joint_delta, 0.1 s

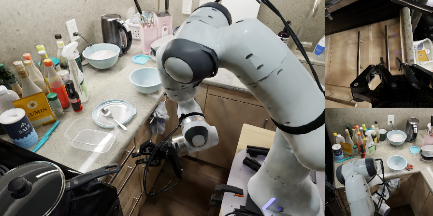R joints 8 49 -19 -142 141 91 -73, 498 26 -74, 81 51 -30, 34 0 94, 39. Camera 167 482 674, 32 -69 -65, -91 -42 0

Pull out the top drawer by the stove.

R504502506511507511504501
